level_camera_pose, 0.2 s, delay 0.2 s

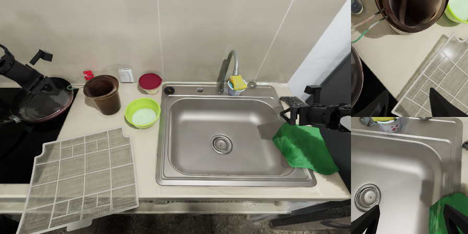R 466 548 413, -19 73 66, 98 9 19, 74. L -441 460 442, 30 93 23, 79 -11 -61, 47. Base. Head 0 54. Camera 712, 1 81 58, 100 -1 0
R617637353481573566598509519074 L390615361530593523579489439047 B500500500 E500500

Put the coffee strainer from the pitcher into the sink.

R628637358486572568598502517075 L389615365521596518567500426047
